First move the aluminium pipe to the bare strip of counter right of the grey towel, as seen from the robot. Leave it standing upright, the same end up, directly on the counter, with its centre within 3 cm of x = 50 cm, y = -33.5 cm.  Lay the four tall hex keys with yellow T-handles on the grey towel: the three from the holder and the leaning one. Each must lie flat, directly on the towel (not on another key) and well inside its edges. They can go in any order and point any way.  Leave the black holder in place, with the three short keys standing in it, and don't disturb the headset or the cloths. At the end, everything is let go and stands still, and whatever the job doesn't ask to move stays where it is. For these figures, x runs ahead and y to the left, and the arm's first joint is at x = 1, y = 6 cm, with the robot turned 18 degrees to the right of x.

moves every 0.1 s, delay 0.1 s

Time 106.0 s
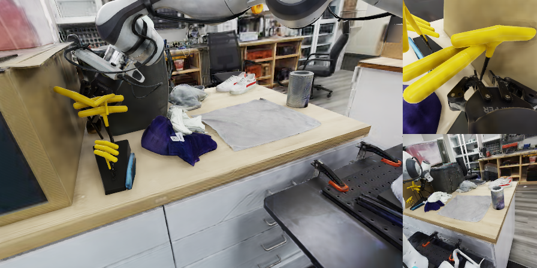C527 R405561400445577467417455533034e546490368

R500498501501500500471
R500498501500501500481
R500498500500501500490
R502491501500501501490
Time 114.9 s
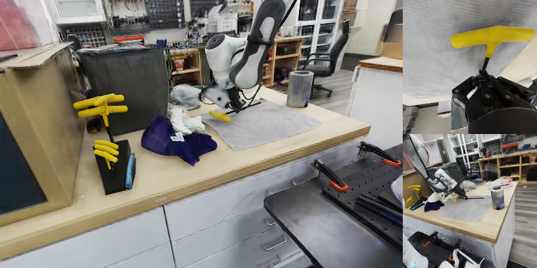C527 R533589468528586543440481578010e566455371

hold
hold
hold
hold
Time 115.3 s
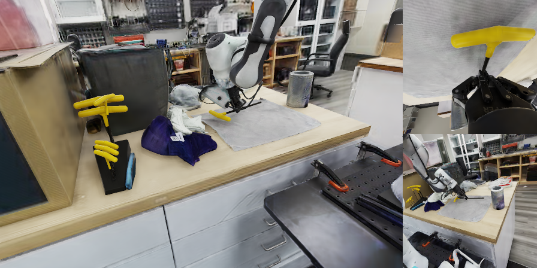C527 R533588468528586543441481578010e567455370

hold
R500500500500500499516
R500500500500500499516
R501500500500500499516
R501500500499500499507
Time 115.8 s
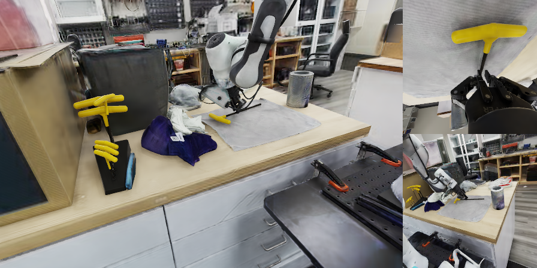C527 R533588468528586543440481578022e567454370

R501494499
R500487498
R498470496
R497455494
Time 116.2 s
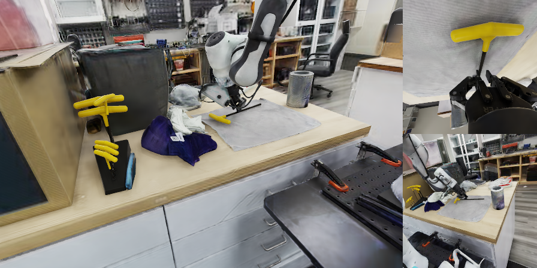C527 R533587468528586543441480578026e567454370

R487443482498491500500
R478437469496483502500
R468445455495474503500
R463456447494468503500
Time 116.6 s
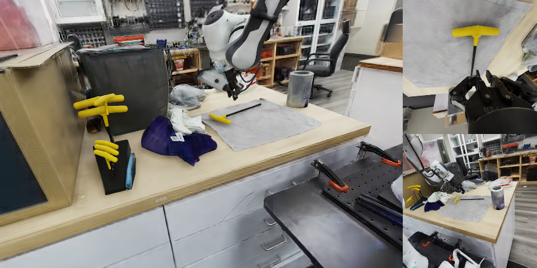C527 R528572467524586545437479574026e573446366

R460466444494464504500
R458472445493463505500
R458474447494462505500
R458474448493462505500
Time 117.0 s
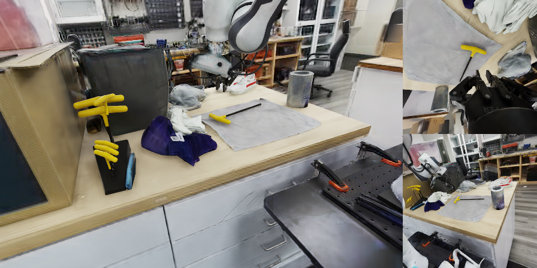C527 R513557450503589545414480547026e584436357

R458474449494462506500
R458474449495462506500
R458475449498462506500
R458476448499462505500
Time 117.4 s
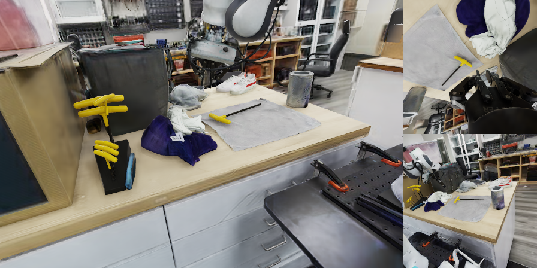C527 R499548434482591537403476511026e590432352

R459478447502463505500
R459479447503463505500
R460481446506463506500
R461482446508464506500
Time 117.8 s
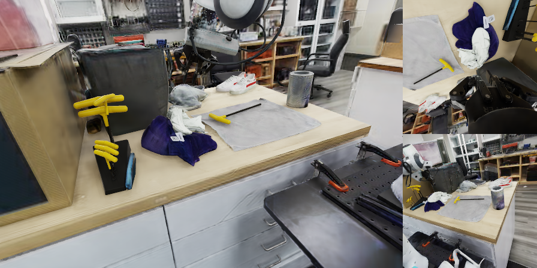C527 R484540416465590527408472473026e593429347

R463484446511465506500
R465486446513466506500
R467488446515467507500
R468490446517469507500
